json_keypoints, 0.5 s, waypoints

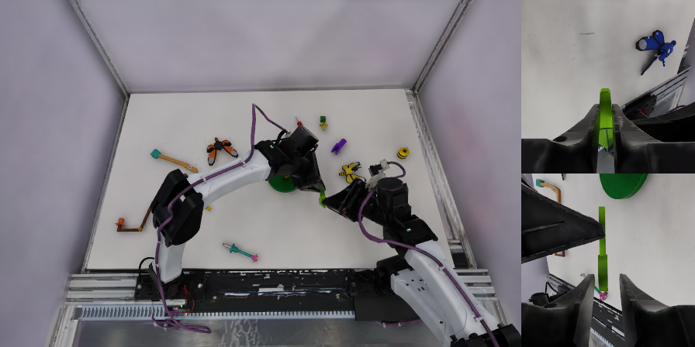R 200 -154 147, 64 57 -52, -10 -60 -79, 26. L 252 -131 144, 18 -59 -79, -1 -80 59, 11. Camera -150 17 968, 48 2 -88, -1 -100 -3
{"right": {"points": [123.4, -222.6, 208.7, 202.3, -140.3, 164.7, 197.6, -168.1, 128.5]}, "left": {"points": [230.3, -60.5, 238.6, 252.3, -143.3, 153.1, 252.6, -118.3, 134.6]}}

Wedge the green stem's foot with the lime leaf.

{"right": {"points": [132.9, -215.2, 205.5, 214.0, -133.4, 164.5, 209.9, -161.0, 127.6]}, "left": {"points": [230.3, -60.5, 238.5, 252.5, -138.8, 149.7, 252.7, -122.7, 137.8]}}
